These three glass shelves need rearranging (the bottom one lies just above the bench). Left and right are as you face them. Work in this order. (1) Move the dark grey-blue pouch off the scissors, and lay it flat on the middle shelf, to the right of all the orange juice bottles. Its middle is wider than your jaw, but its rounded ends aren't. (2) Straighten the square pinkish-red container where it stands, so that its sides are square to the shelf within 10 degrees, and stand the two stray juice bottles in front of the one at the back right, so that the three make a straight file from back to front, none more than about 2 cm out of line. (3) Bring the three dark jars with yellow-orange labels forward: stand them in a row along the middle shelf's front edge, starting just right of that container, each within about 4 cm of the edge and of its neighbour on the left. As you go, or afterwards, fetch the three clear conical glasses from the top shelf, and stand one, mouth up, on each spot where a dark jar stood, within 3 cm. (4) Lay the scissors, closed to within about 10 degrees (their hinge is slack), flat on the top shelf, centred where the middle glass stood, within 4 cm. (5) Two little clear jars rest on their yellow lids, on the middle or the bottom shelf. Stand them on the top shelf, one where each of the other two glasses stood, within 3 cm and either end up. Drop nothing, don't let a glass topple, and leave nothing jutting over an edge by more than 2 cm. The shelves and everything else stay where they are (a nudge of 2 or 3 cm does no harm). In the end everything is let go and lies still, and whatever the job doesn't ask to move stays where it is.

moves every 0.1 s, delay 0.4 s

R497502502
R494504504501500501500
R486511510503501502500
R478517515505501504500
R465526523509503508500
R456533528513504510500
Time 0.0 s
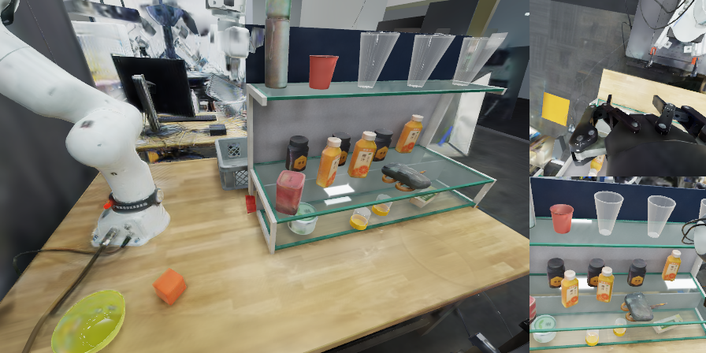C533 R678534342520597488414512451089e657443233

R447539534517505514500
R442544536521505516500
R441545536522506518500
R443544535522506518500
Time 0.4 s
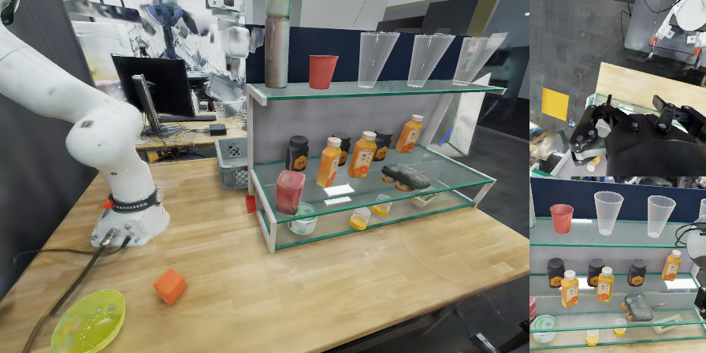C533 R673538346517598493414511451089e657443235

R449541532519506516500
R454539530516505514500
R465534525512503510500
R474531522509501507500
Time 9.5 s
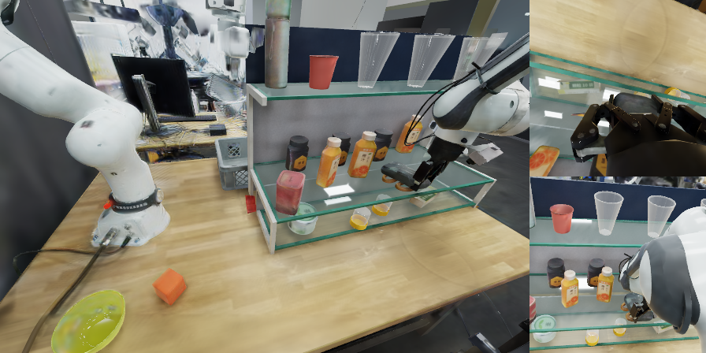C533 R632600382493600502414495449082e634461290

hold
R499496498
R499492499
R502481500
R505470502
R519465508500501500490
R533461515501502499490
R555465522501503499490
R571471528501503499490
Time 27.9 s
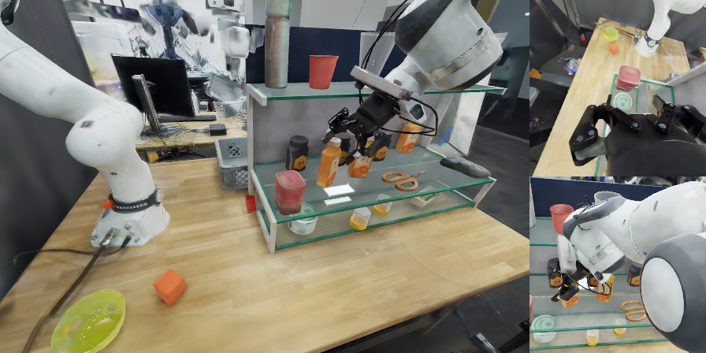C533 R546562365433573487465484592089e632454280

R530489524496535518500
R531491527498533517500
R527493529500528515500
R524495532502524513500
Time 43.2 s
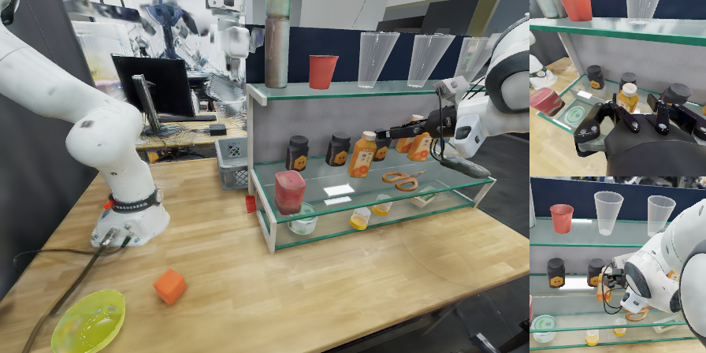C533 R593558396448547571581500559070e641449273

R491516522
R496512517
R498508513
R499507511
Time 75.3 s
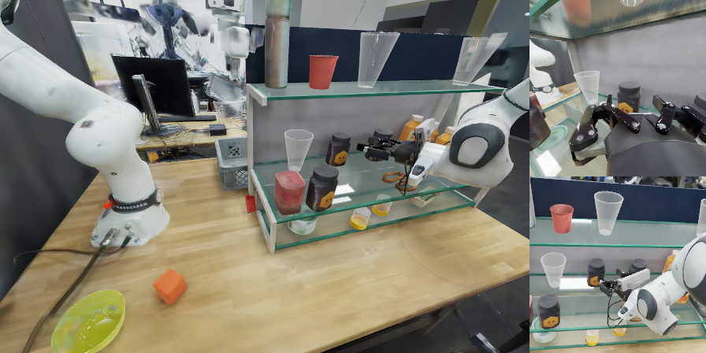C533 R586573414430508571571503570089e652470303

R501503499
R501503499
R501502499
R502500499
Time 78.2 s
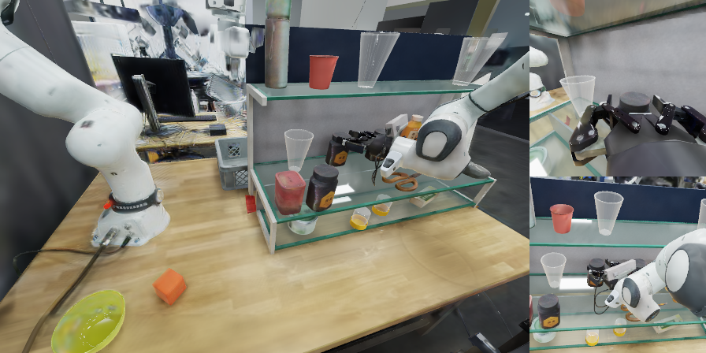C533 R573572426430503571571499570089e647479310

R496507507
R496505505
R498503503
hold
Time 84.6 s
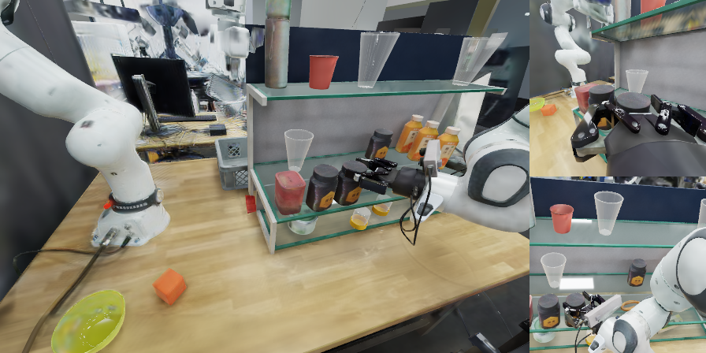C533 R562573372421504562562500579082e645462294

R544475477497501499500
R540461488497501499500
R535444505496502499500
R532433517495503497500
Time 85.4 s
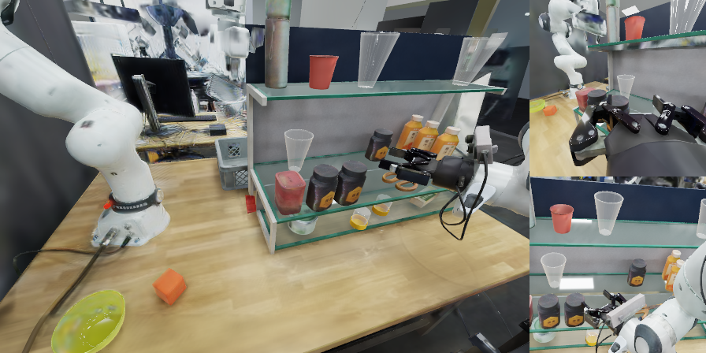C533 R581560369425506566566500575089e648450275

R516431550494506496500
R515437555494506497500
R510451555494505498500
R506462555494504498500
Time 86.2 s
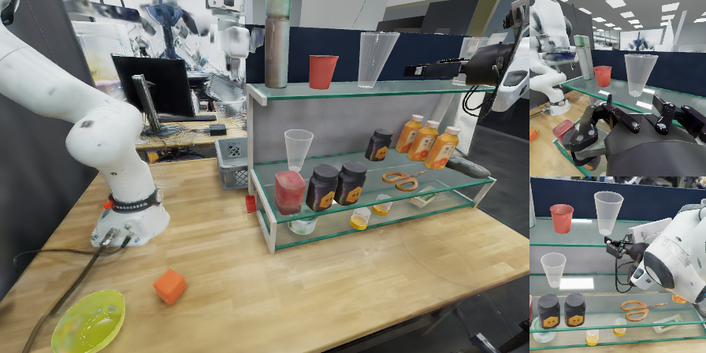C533 R592512394435515575575498566089e643443248

R497518515496499500500
R500516511496500499500
R500515509496500499500
R500514508497499499500
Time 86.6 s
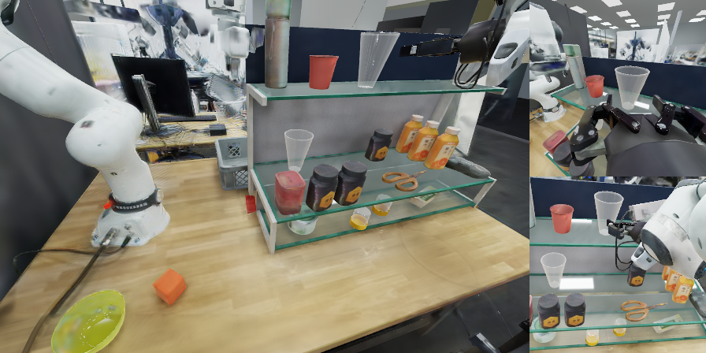C533 R591504402438516576577498564089e644443252

R499512507
R500509506
R501505504
R501501502
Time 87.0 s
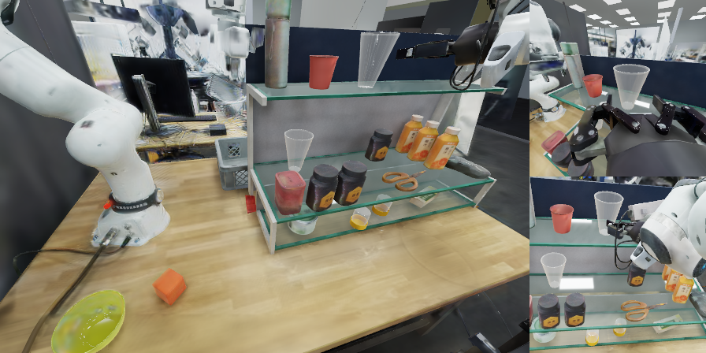C533 R591506405437518576577499564089e644444255

hold
R500497498
R500498498
R501499498
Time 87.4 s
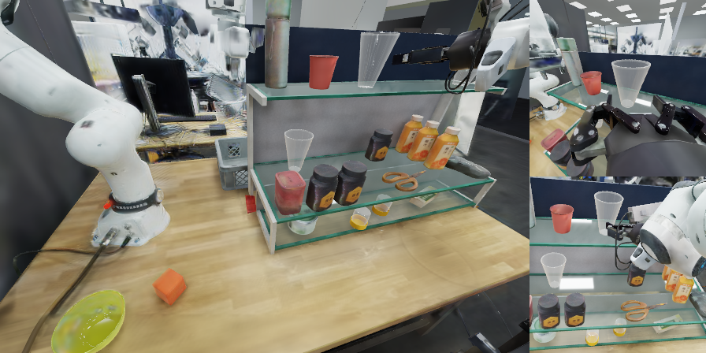C533 R591509406437519575576500564089e645444258

R501499498
R501499498
R501499498
R501499497
R501499498
R501499498
R501500498
R500501498
R500501498
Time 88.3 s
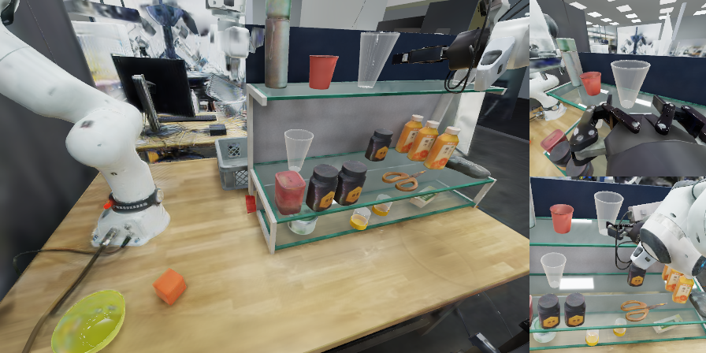C533 R591509407437519575576500564089e645444259

R500502498
R500501498
hold
hold
R497500503
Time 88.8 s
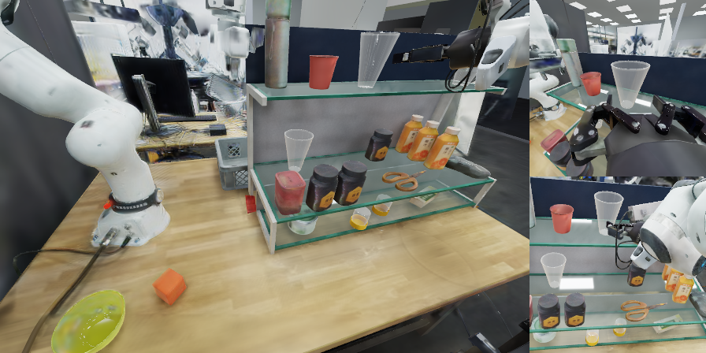C533 R591509407437519575577500564089e645444258

R495501506
R489503514
R484505521
R476508533
R470511542
R471512545
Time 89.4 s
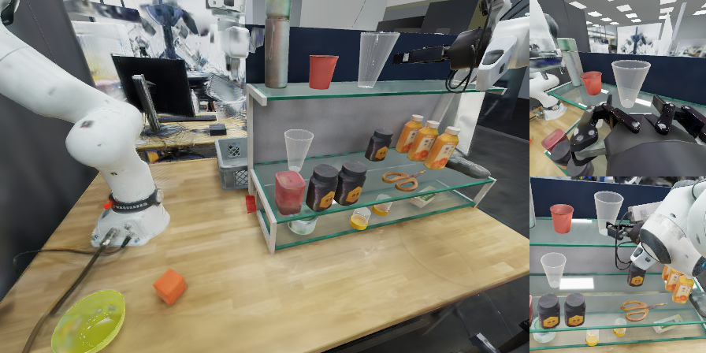C533 R590509406437519575576500565089e645444259

R474512544
R480510539
R485508533501503500500
R490505525501503500500
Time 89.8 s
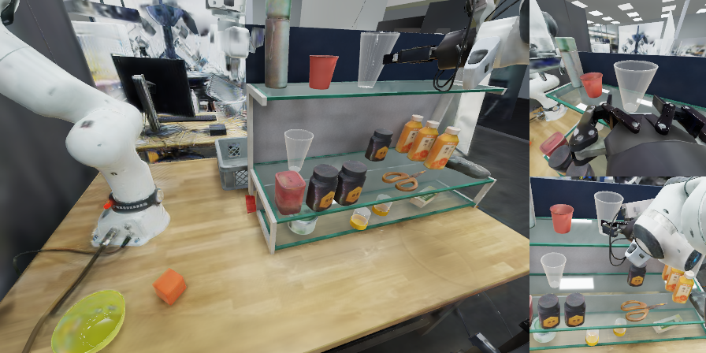C533 R585510410436520574576500566089e645446264

R493503519501503500500
R496502515
R497502512
R498502511
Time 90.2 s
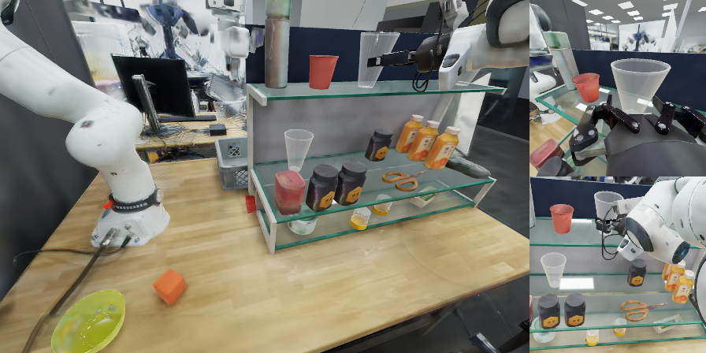C533 R580512417436520574575501566089e645449273

R498503511
R498503510
R498503507
R499501505
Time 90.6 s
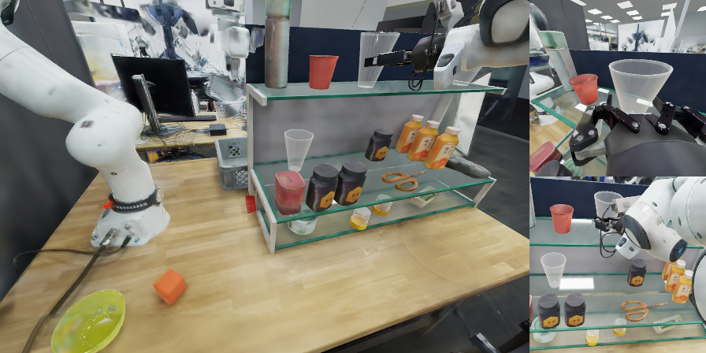C533 R579512419436520574576501565089e645450275

hold
hold
R501498498
R501499498
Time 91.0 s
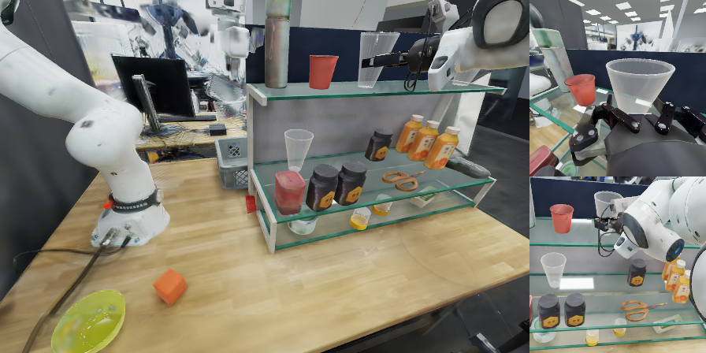C533 R578513422437520575577500564089e645451277

R501499497
R501500497
R501500497
R501500497
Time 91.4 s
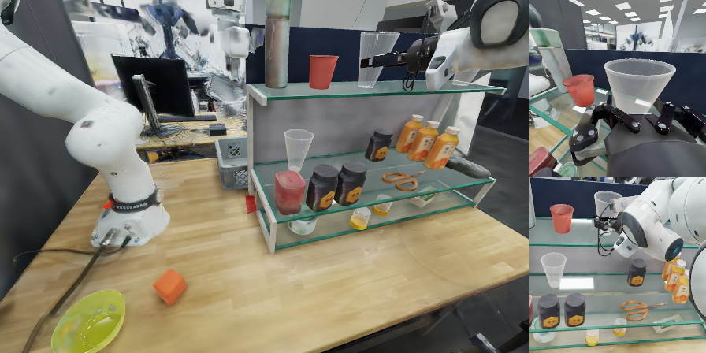C533 R578513423438520576577500564089e645451278

R502500498
R502500498
R501500498500500500460
R501500497500500500460
R500500497500500500460
R500500498500500500460
R501495498500499500460
R501490499500499500460
R501481496500499501460
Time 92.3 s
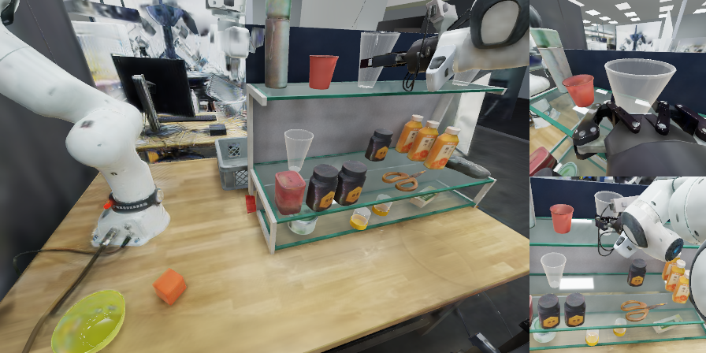C533 R578513423438520576577500564075e645451278

R501471493
R504470477
R507471461
R513481438
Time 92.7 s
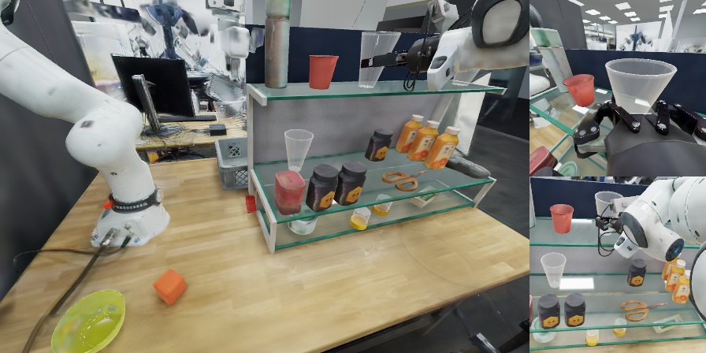C533 R578513422438520576577500563074e645450277

R517489421499497500490
R519504413500497501490
R520516411500497502490
R518536422501497503490
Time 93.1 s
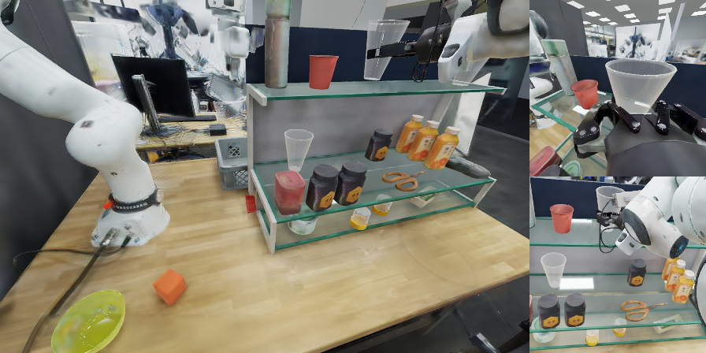C533 R579507419438519576578500563074e644448272

R516550434501497503490
R510565454502497503490
R505574470503497503490
R498579493503497503490
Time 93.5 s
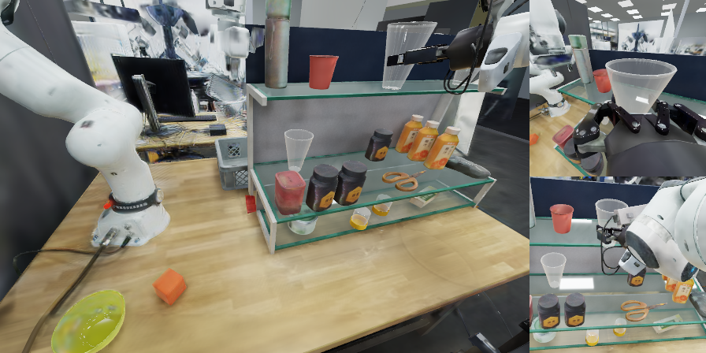C533 R583510397437522575577499564074e642443251

R492583511502496503490
R484580536502496503490
R478577556502497504490
R473566579501498504490
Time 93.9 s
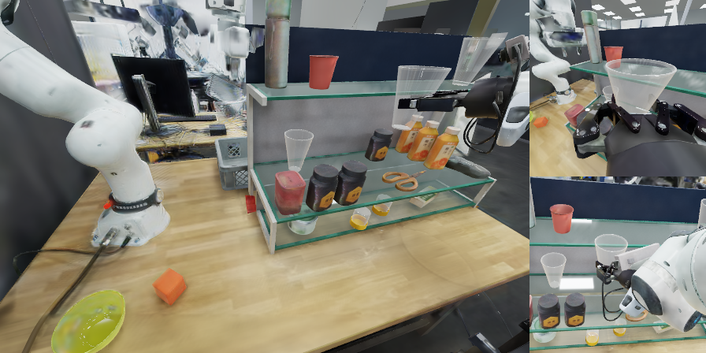C533 R588530379436523573575499566074e642443243

R469559594501498503490
R466549603501498503490
R463545605501497501490
R464544595500496500490e486571576
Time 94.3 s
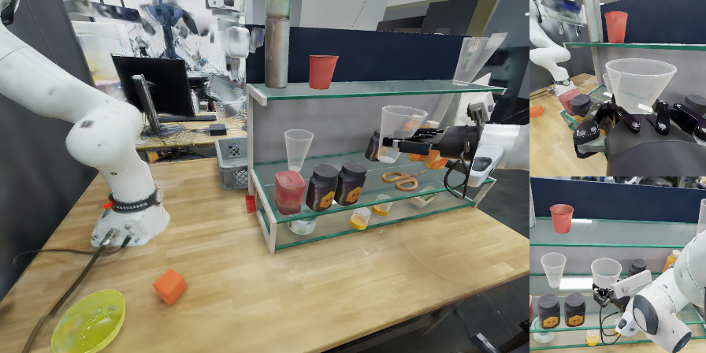C533 R586556381433522571573499569074e646448268

R466543585500496499490e481570564
R472544563500496499490
R478543546499497500490
R485538529499497500490
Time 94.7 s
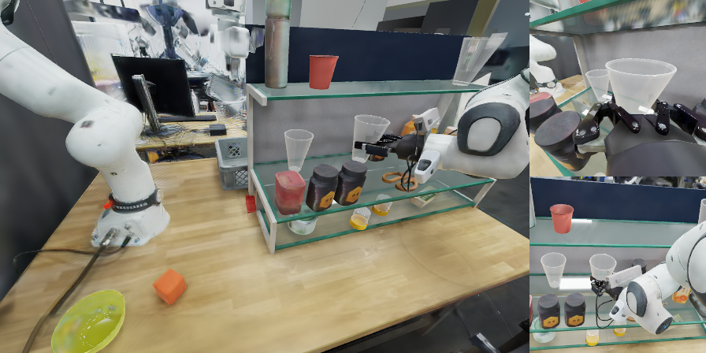C533 R579569406433519572573500568074e649462295

R489532519
R492521512499497500490
R492512509500497500490
R492507507500497499490
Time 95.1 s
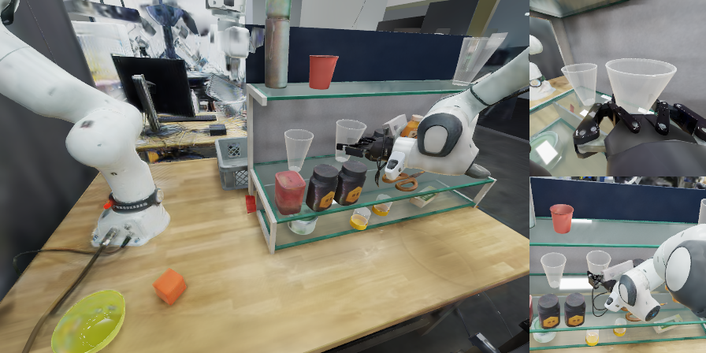C533 R574579422432519571572500569074e646477308

R491505506500497499490
R491505505500497499490
R492506504500497499490
R493506504500497500490
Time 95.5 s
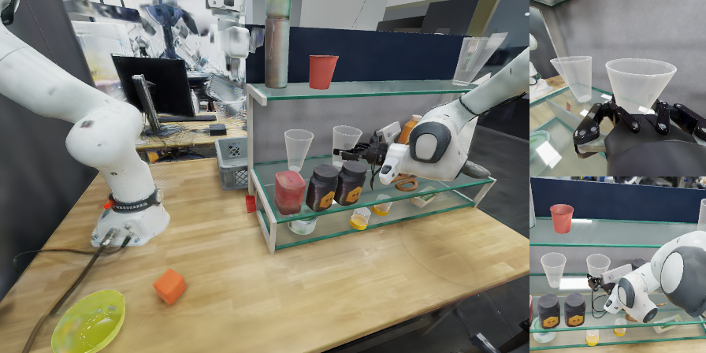C533 R573585425433519571573501569074e645482311

R495505503
R498503502
hold
hold
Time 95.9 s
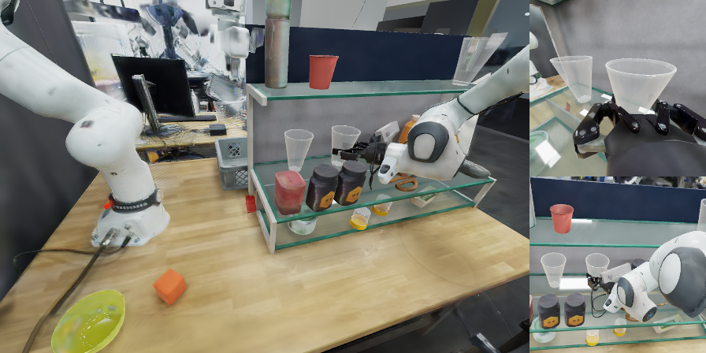C533 R572585425432519570572499570074e645483312

hold
hold
hold
R501500499500500500515
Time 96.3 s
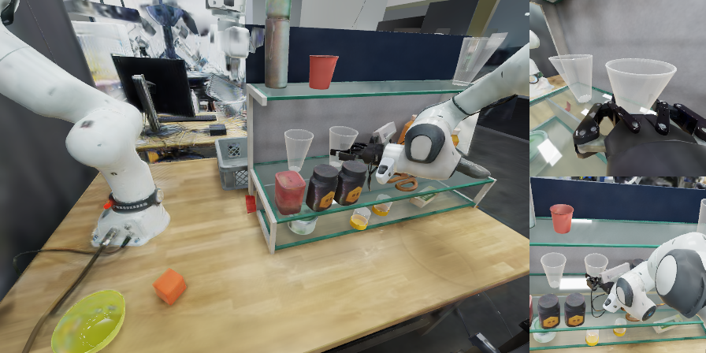C533 R571586426431519569571500571074e644484313

R501500499500500500515
R505498495500500500515
R509496491500500500509
R518492481
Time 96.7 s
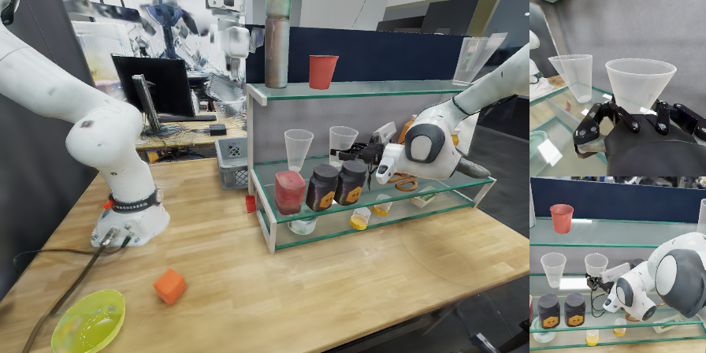C533 R571586426431519569571500571074e644484313

R527487471
R542479459500501500500
R553473451499502499500
R565470457499503499500
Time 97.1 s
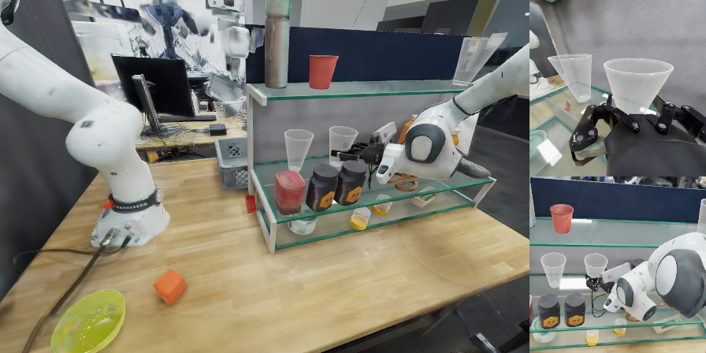C533 R572586426431519570571500571089e644483312

R571469465499504498500
R580469481499505499500
R585471493499506499500
R583475504499506499500
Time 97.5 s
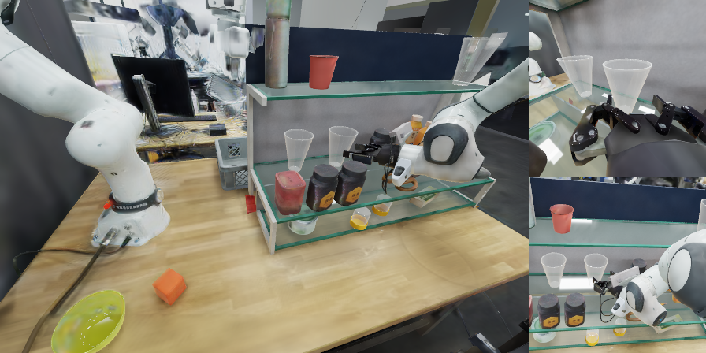C533 R583583420432520571572501569089e649477308

R578479510499506499500
R562484513499505500500
R548488515499503500500
R524492518
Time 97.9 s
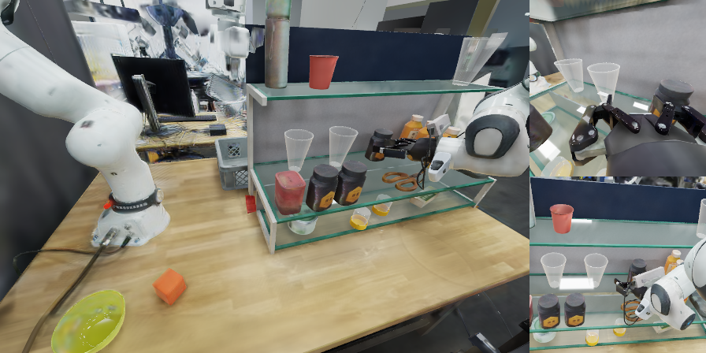C533 R608576418437523574576500565089e656467300

R508496520
R498500515
R496504510
R497506505
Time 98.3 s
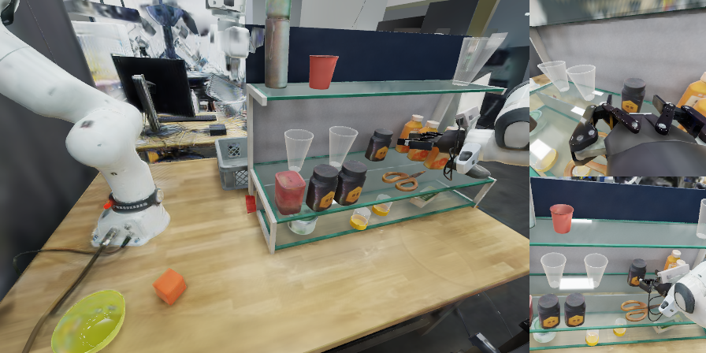C533 R628571422441524577580500560089e660465298

R498506502
R498505501
R498504501
R498503501
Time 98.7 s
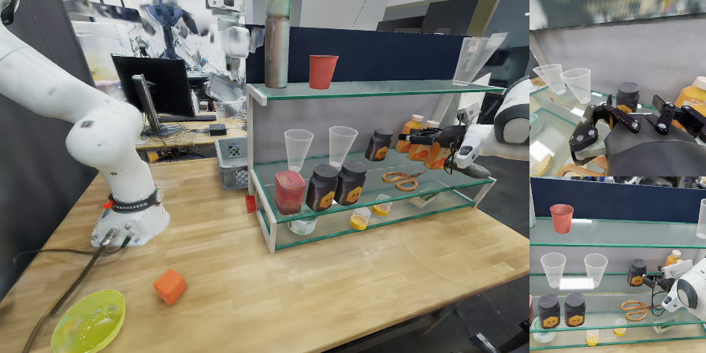C533 R630569426441523577580500560089e661466299

R498502501
hold
hold
hold
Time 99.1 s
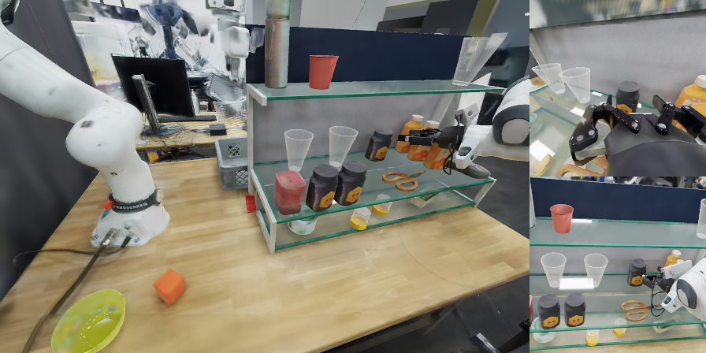C533 R630570426441524577580500560089e661467299

hold
hold
R498501504
R495502508500501500500
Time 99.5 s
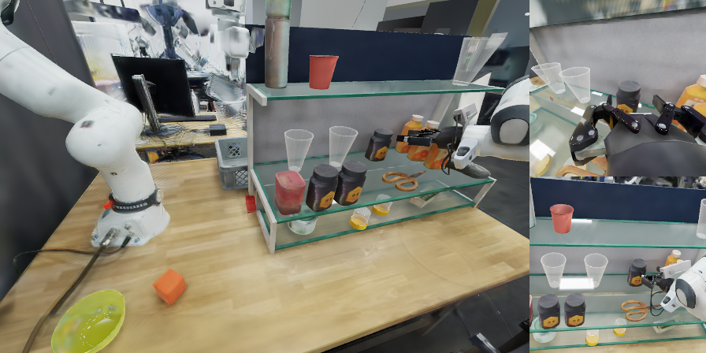C533 R629571427441524577580500561089e661467300

R487506519
R480509529
R475511535
R474513539
R479512534
R485510529500503501500
R493506520500503501500
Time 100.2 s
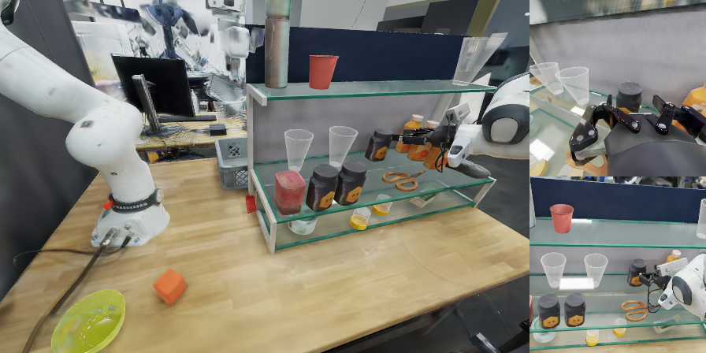C533 R625572431441525577579500561089e660470302

R498503513500503501500
R500500508500503502500
R501499505500503502500
R500499503500503502500
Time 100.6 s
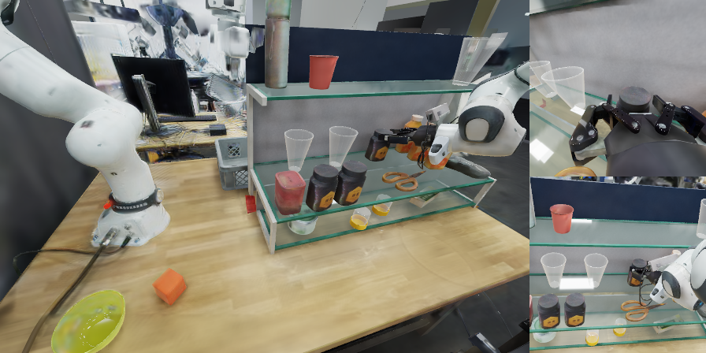C533 R619575439440525576579499562089e658476308

R500500502
hold
hold
hold
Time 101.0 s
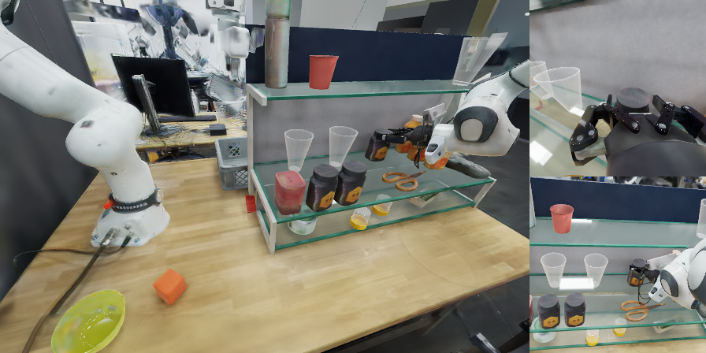C533 R619575441441525577579500561089e657478309

hold
hold
hold
hold
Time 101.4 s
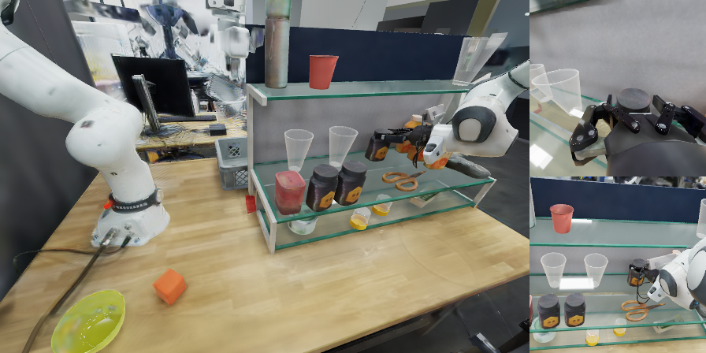C533 R618575442442524578580501560089e657478309

hold
hold
R499499500500500499460
R499499500500500500460
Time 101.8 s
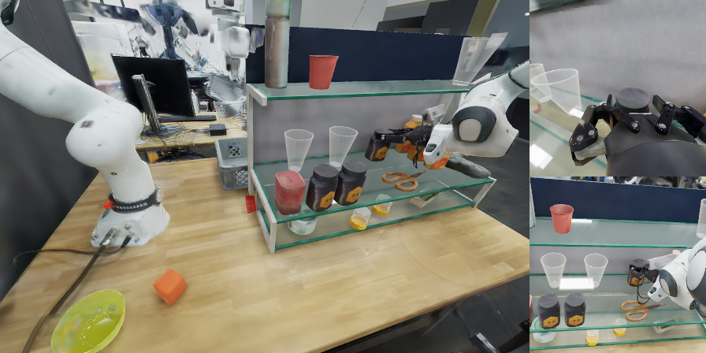C533 R619575442442524578580501559089e657478309

R500499500500500500460
R500500500500500500460
R502498496500500500460
R503496492500500500460
R505492482500500500460
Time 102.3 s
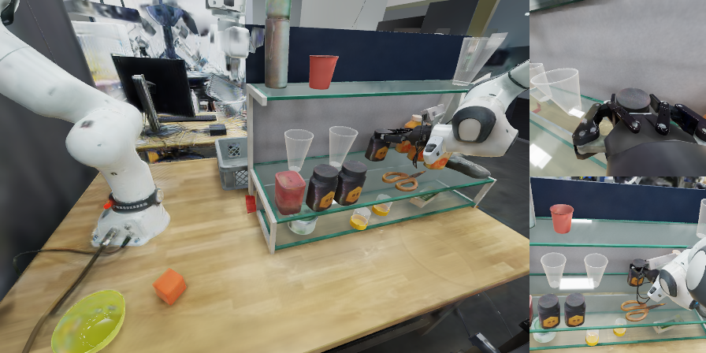C533 R618575442442524578580500559072e657478309

R507487472
R506478454500499500490
R504469439500497500490
R496459422500496501490
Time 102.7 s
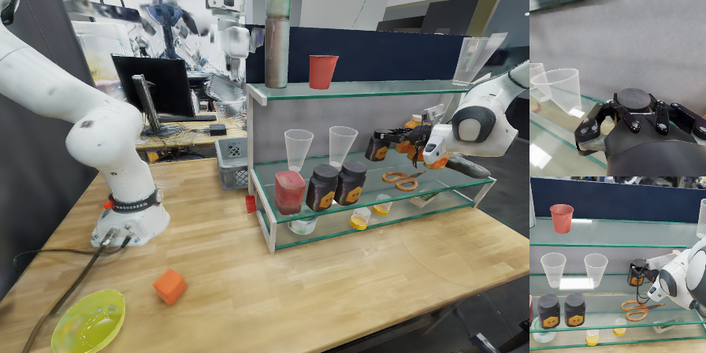C533 R618575442442524578580500559067e657478309

R487450412502495502490
R474451406503495502490
R464457403503495502490
R453468406503494502490
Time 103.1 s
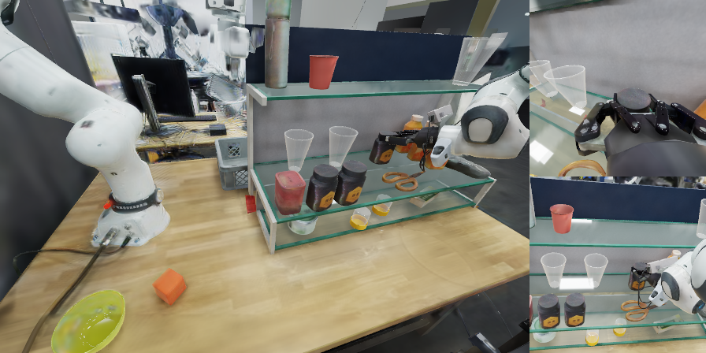C533 R620575433443527577580500560067e657472304

R446477410503494502490
R443484419504494502490
R441487427504495502490
R449492441504496502490
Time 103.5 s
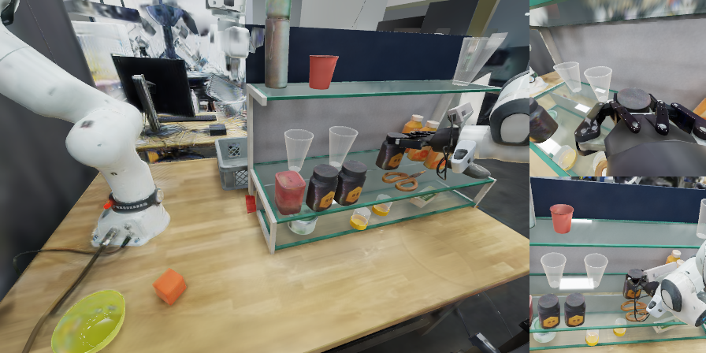C533 R612568411440528575578501563067e655459291

R457495453504497502490
R473500470504498502490
R486504482505499502490
R495504493505499503490
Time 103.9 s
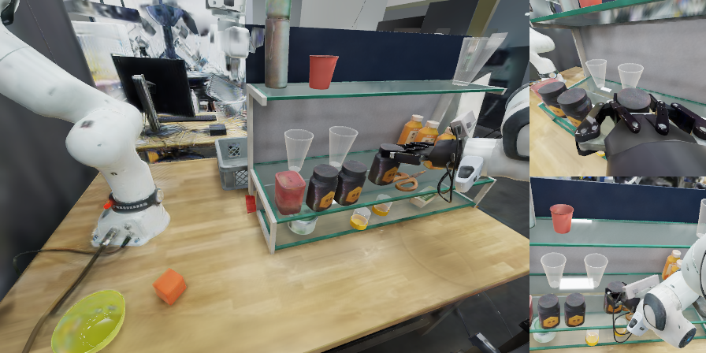C533 R595570388436528572575501566067e649453282

R498504498504500503490
R499499501504500503490
R499499500503500502490
hold
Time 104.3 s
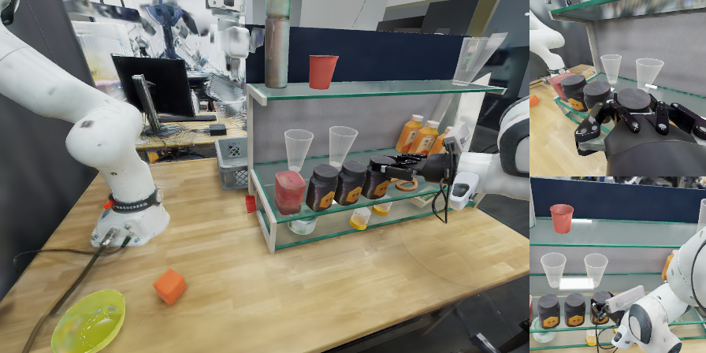C533 R586575378435529570573500568067e646452281

hold
hold
hold
hold
